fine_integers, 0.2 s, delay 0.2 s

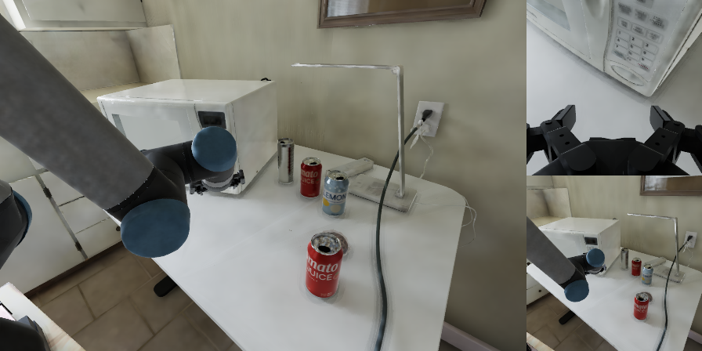R 507 45 91, 40 57 -72, 82 -57 0, 85. Camera 153 -425 455, 66 56 -50, 62 -78 -5
50724,4516,9137,-23253,-12189,-9422,8473

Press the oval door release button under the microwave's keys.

52671,5858,7254,-23229,-12301,-9430,1538
